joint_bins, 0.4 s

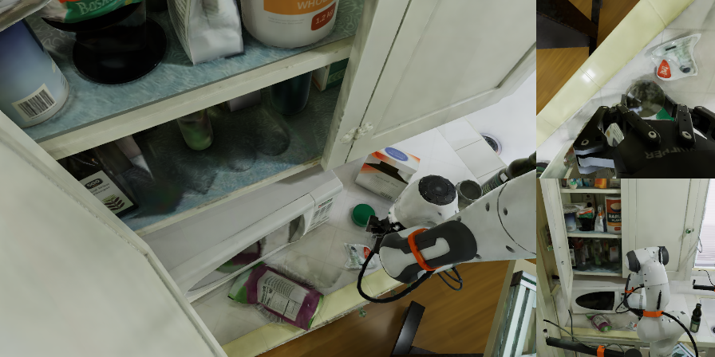R joints -11 29 -8 -144 24 173 36, 396 -190 35, -1 -2 -100, 98 18 -1, 68. Camera 538 224 1006, 22 -38 -90, -87 -49 0

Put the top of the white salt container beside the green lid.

123 135 133 131 128 133 128 80
